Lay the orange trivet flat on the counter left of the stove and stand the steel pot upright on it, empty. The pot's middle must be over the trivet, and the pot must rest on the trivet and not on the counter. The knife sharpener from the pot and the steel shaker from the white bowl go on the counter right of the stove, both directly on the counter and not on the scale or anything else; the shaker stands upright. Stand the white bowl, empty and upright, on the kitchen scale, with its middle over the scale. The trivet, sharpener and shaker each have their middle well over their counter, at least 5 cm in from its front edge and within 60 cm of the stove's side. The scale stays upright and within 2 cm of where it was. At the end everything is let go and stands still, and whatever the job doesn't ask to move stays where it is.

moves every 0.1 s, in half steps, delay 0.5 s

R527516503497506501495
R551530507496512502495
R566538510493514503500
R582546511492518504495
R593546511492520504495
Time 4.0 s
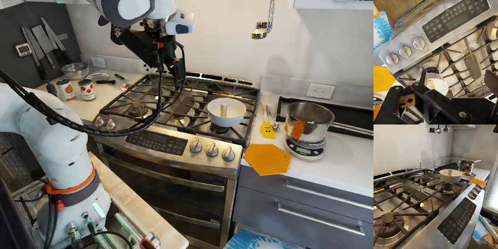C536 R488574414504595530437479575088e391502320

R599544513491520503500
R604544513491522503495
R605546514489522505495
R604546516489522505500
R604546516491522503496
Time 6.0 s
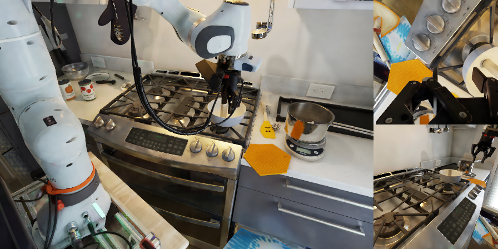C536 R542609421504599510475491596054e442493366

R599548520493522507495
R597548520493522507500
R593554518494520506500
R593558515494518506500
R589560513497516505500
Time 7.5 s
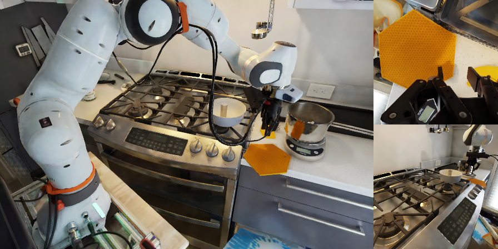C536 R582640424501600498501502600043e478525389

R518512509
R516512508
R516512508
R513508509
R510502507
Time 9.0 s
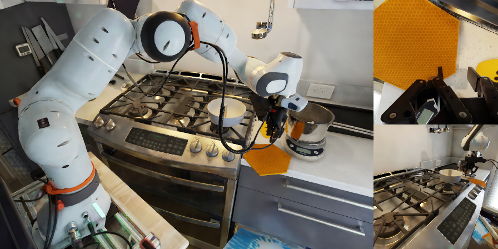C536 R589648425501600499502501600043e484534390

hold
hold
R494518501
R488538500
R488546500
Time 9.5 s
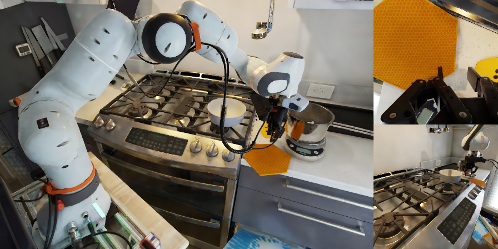C536 R589648426500600500502500600043e484536390

R491548499
R496540499
R500532500
R502528501
R503526499
R503520499501498496460
R503520499501498496460
R503520502501498496460
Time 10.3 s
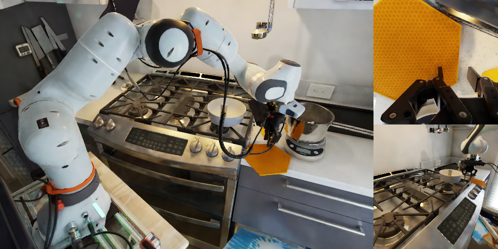C536 R587656426498600499502501600043e485538390

R501522510501498496470
R499524504501498496480
R498524499499500497490
R499524497499500497491
R499522497499500497491
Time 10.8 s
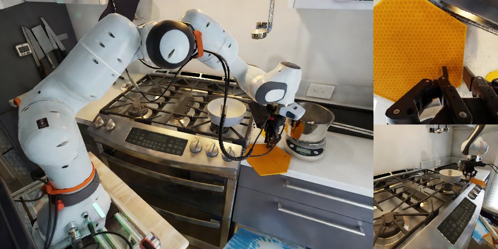C536 R587656425498600499502501600020e486539390

R499522497
R499522497
R499522497
R499522497
R497484491
R494448484
R489406473499506497491
R485368461499510497491
R474342449498520499491
R461334439497528501491
R453336440496536502491
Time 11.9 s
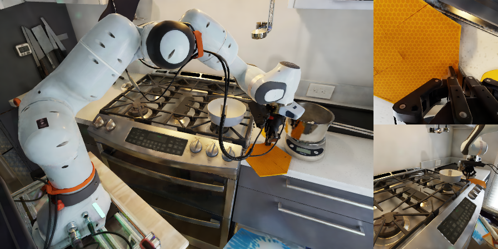C536 R587656426499600500502500600009e485537390

R446342443496542502491
R444346454496544502491
R443348463496544502491
R446362469493540503491
R450376474493536503491
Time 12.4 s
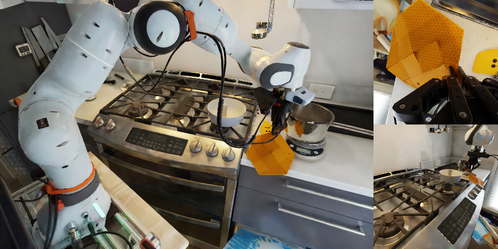C536 R589633420501600501511498599009e480526386

R456398476494532501491
R462412475494528501491
R469440475493522500491
R473464475493514500491
R477480477493510500491
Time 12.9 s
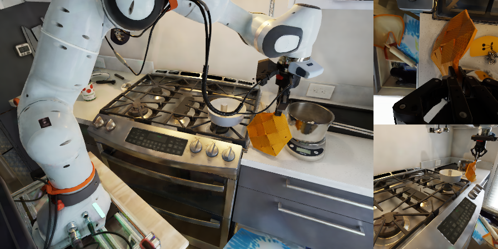C536 R585610416500600502532498595009e472515382

R478488479494508501491
R478488479494508501491
R480486480494508501491
R481486485494506501491
R485488490
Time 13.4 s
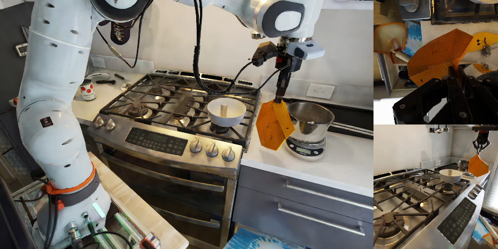C536 R582598416500600503542498591009e467510380

R490492493
R497498498
hold
R503504502
R503504502
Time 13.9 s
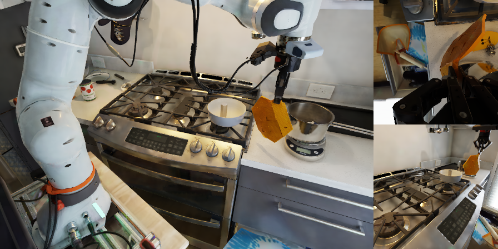C536 R580596414500600500545500589009e466508380

R505502503
R506502502
R506502502
R506502502
R506502502
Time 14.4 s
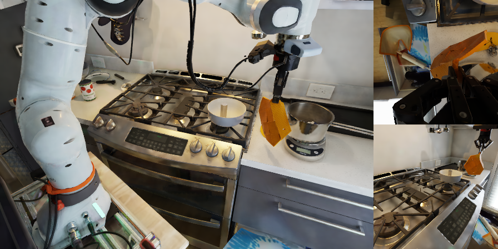C536 R579596413499600500545501589009e465507379

R506502502
R506502502
R506502502
R506502502
R506500502
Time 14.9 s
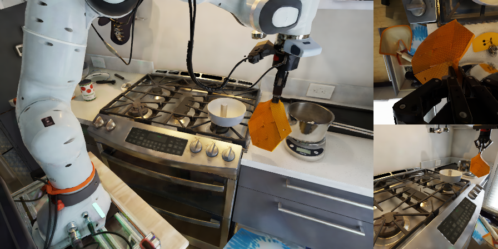C536 R578596413499600500545501589009e465507379

R506500502
R506498502
R504498501
hold
hold
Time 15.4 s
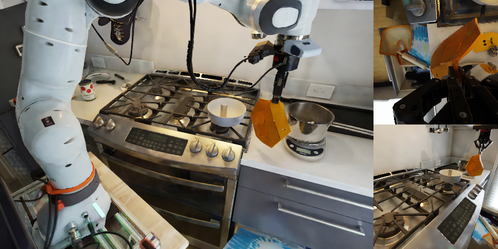C536 R578596413499600499545501589009e465508379

hold
hold
hold
hold
hold
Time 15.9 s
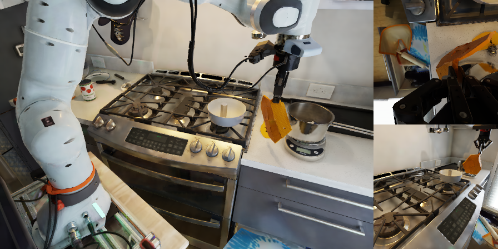C536 R579596413500600499545501589009e465508380

hold
hold
hold
hold
hold
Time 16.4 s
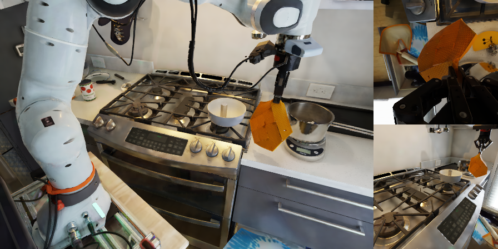C536 R579596413500600499545501589009e465508380

hold
hold
hold
hold
hold
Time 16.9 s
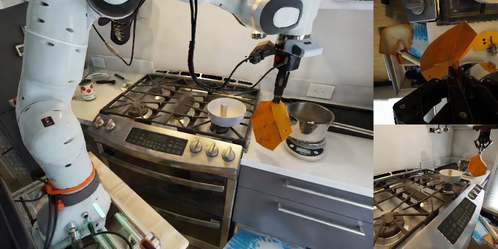C536 R579596413500600499545501589009e465508380

hold
hold
hold
hold
hold
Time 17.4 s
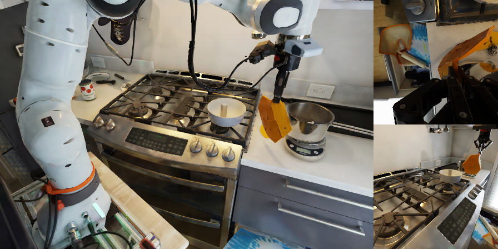C536 R579596413500600499545501589009e465508380

hold
hold
hold
hold
hold
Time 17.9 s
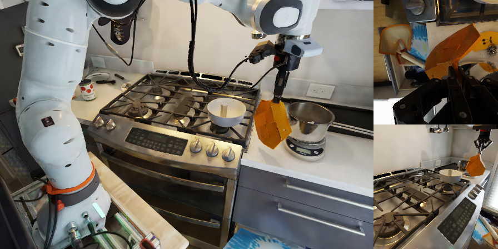C536 R579596413500600499545501589009e465508380

hold
hold
hold
hold
hold
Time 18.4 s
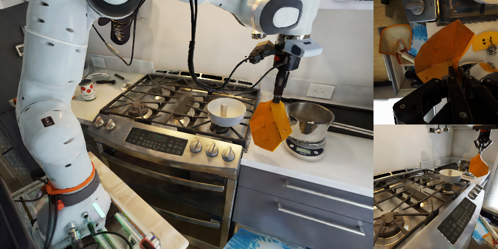C536 R579596413500600499545501589009e465508380

hold
hold
hold
hold
hold
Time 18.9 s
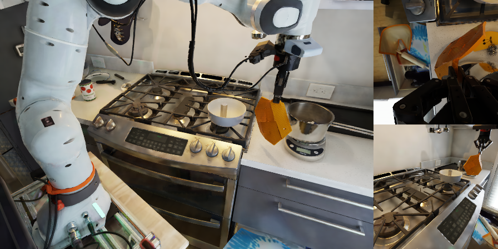C536 R579596413499600500545501589009e464507379

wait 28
R471492505
R441486506
R425480508
R411474511
R405472509495504497491
R402474507496504495491
R401476509496504495491
R401478509496506495491
R402480510494506494491
R405482514496506492491
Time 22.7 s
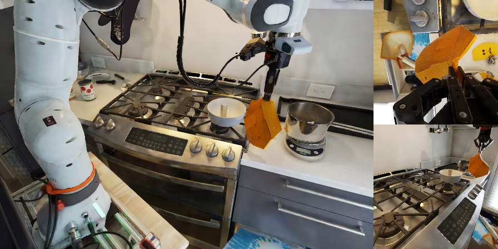C536 R568593415497600500544501590009e458502376

R407486518497506493491
R407488521497506493491
R410492524497506493491
R414496529497506493491
R417498532497506493491
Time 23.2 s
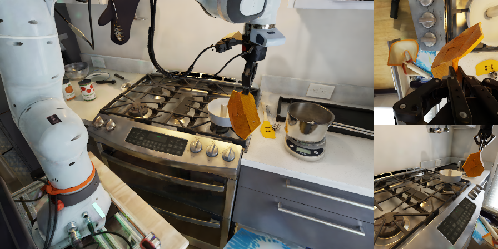C536 R549589418496600499544503590009e446495369

R420500534497506493491
R422502535497506493491
R424502536498506492491
R423502538497506491491
R423500538498506492491
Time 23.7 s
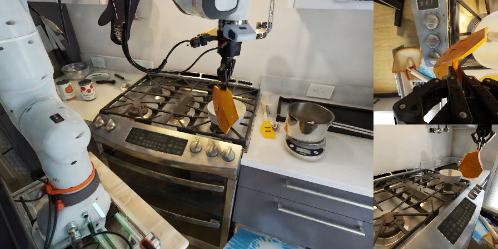C536 R533588424495600498544504590009e436491363

R424500539498506492491
R426500540498506492491
R427500538498506492491
R427502538497506493491
R426502540497506493491
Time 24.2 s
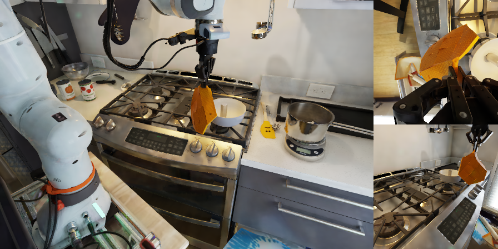C536 R514589432494600496544506590009e429490358

R428502541499506494491
R426500543499506494491
R424500543501508496491
R423498545501508496491
R420498545502508497491
